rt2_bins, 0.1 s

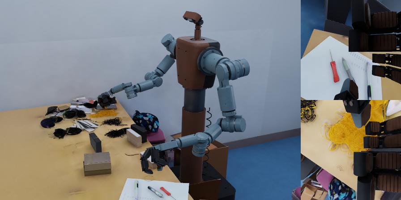R 510 -401 41, -21 31 -93, -15 93 35, 6, tips -71 -83 97, -68 -97 102, -45 -104 98, -14 -81 61, 5 -92 53. L 501 597 106, 2 44 -90, 88 41 22, 47, tips -74 75 107, -79 132 114, -56 144 113, -12 83 61, 8 91 52. Camera 937 1743 893, -32 -88 -34, -94 34 0

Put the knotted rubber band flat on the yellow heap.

0 129 128 127 128 128 128 246 128 128 128 128 128 128 128 128 128 128 128 128 128 128 128 128 128 128 128 128 128 172 128 128 128 128 128 128 128 128 128 128 128 128 128 128 128
